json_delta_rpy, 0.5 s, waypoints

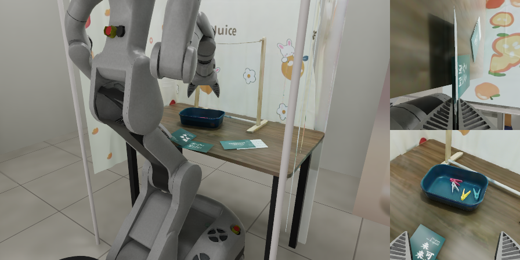R 310 -35 231, 56 38 -73, 56 -83 0, 119. L 216 94 30, 13 -93 -34, 3 -34 94, 4. Camera -693 -689 516, 77 54 -35, 57 -82 0

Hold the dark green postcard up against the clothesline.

{"right": {"position": {"x": 0.1, "y": -0.2, "z": 0.0}, "rotation": {"roll": 0.1, "pitch": 0.0, "yaw": 0.0}}, "left": {"position": {"x": 3.0, "y": -8.1, "z": 40.1}, "rotation": {"roll": -0.9, "pitch": -6.8, "yaw": 1.6}, "grip": 0.00}}
